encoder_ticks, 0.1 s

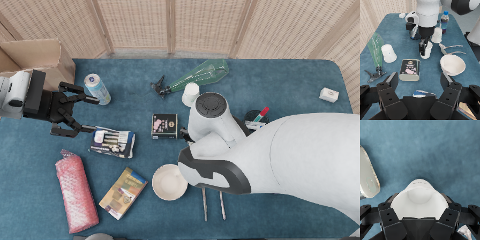R joints 0 8 26 -152 -11 159 6, 375 -55 53, 1 0 -100, -27 -96 0, 64. L joints 2 -15 25 -146 -45 103 89, 381 248 262, 7 -82 -57, -100 -8 -1, 70. Camera 148 10 848, 37 0 -93, 5 -100 1
2044,2140,2340,316,1926,3860,2115,64,2070,1882,2330,383,1530,3220,3062,70

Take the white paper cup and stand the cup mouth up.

2044,2140,2340,316,1926,3860,2115,85,2070,1882,2330,383,1530,3220,3062,70
